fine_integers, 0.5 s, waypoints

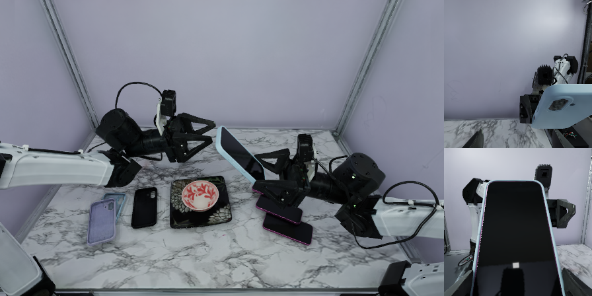R 171 -86 302, 9 97 23, 100 -9 -2, 75. L 243 25 348, -5 -97 25, -100 7 5, 60. Camera -175 0 652, 77 -1 -64, 0 -100 2
17087,-8595,30230,-11070,-9856,-13654,7513,24349,2546,34847,10031,-10117,12361,6033

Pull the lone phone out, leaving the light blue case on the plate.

17111,-8404,29792,-10983,-9853,-13722,5474,24059,-686,36407,10051,-9940,12847,5954
